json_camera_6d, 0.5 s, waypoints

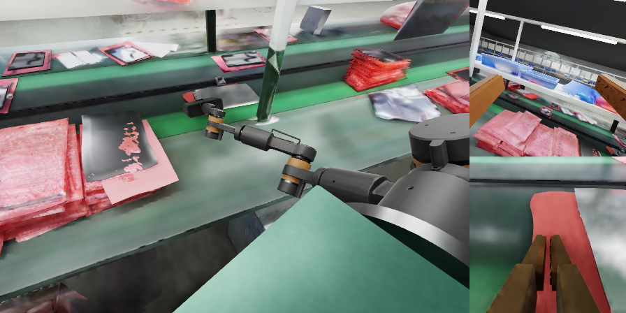R -174 -231 985, -42 -31 85, 89 -30 34, 3. L -490 138 -215, -59 -77 25, 80 -57 17, 72. Base. Head -41 50. Camera 613, 6 -66 -75
{"right": {"position": [-0.174, -0.231, 0.985], "rotation": [-0.151, -0.904, -0.399, 0.893, -0.298, 0.337], "gripper": 0.003}, "left": {"position": [-0.490, 0.138, -0.215], "rotation": [-0.008, -0.301, -0.954, 0.804, -0.569, 0.173], "gripper": 0.072}, "base": [0.000, 0.000, 0.000], "head": [-0.714, 0.874]}

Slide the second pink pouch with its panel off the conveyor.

{"right": {"position": [-0.181, -0.228, 0.984], "rotation": [-0.163, -0.904, -0.396, 0.880, -0.314, 0.356], "gripper": 0.002}, "left": {"position": [-0.490, 0.139, -0.215], "rotation": [-0.008, -0.301, -0.953, 0.803, -0.570, 0.173], "gripper": 0.072}, "base": [0.000, 0.000, 0.001], "head": [-0.714, 0.872]}
